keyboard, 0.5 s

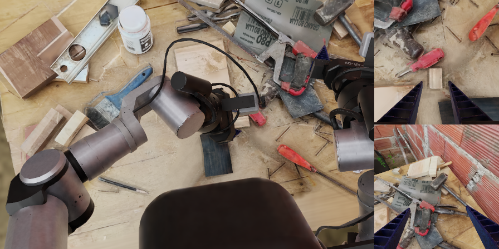R 324 870 332, 12 57 81, 99 1 -15, 103. L 120 1090 244, 57 81 8, 13 1 -99, 48. Camera 1117, 0 98 21, 100 0 0

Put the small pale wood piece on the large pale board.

L> d7 f9 x44
